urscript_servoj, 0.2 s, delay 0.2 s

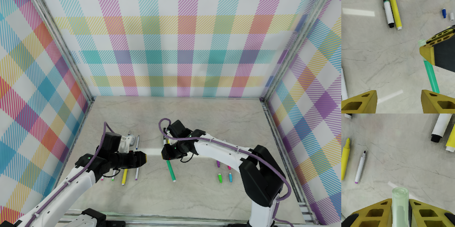R joints 45 109 79 -33 -17 28, 293 46 99, 11 51 -85, 37 -82 -44, 13. L joints -18 61 42 -33 23 -24, 249 155 153, 40 -54 -74, -15 -83 54, 43. Camera -80 4 868, 63 3 -77, 3 -100 -2
servoj([0.7778, 1.8972, 1.3746, -0.5690, -0.2912, 0.4931]) # right
rq_move(218) # right
servoj([-0.3135, 1.0691, 0.7269, -0.5790, 0.4080, -0.4207]) # left
rq_move(138) # left

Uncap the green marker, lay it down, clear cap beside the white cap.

servoj([0.6004, 1.8566, 1.2674, -0.3641, -0.4752, 0.7843]) # right
rq_move(255) # right
servoj([-0.6508, 1.3059, 0.7771, -0.2610, 0.2888, -0.8978]) # left
rq_move(137) # left
